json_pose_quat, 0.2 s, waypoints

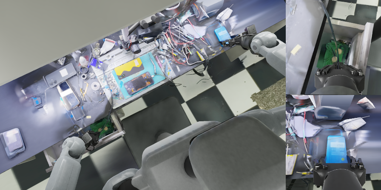R 402 -566 12, 47 -1 -88, -1 -100 0, 69. L 244 351 -87, 10 -28 -96, -96 -27 -2, 6. Camera 186 84 1144, 12 -6 -99, -44 -90 0
{"right": {"position": [0.402, -0.566, 0.012], "rotation": [0.003, 0.971, -0.004, 0.241], "gripper": 0.069}, "left": {"position": [0.244, 0.351, -0.087], "rotation": [0.083, 0.786, -0.599, 0.124], "gripper": 0.006}}

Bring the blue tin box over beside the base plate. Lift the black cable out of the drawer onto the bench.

{"right": {"position": [0.402, -0.563, 0.030], "gripper": 0.045}, "left": {"position": [0.244, 0.359, -0.061], "rotation": [0.079, 0.786, -0.601, 0.125], "gripper": 0.000}}
